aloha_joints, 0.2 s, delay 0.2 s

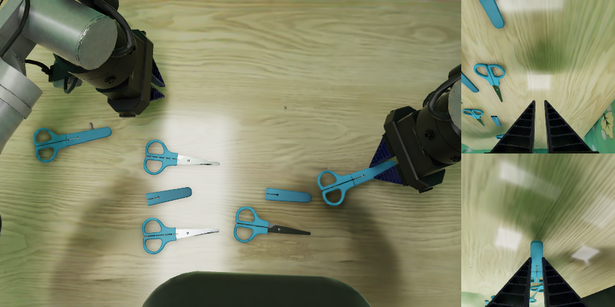R joints -33 -44 24 -77 -71 86 -6, 334 -230 41, -11 30 -95, -93 -38 -1, 17. L joints -54 34 -38 -66 68 79 -28, 443 111 76, 0 -28 -96, 100 -1 0, 15. Camera 137 -8 1136, 19 1 -98, 3 -100 0
[-0.942, 0.594, -0.656, -1.150, 1.193, 1.374, -0.496, 0.15, -0.575, -0.766, 0.415, -1.348, -1.241, 1.505, -0.113, 0.16]

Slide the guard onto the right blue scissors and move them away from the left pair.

[-0.922, 0.620, -0.643, -1.138, 1.210, 1.373, -0.455, 0.14, -0.484, -0.875, 0.381, -1.265, -1.313, 1.514, -0.412, 0.00]
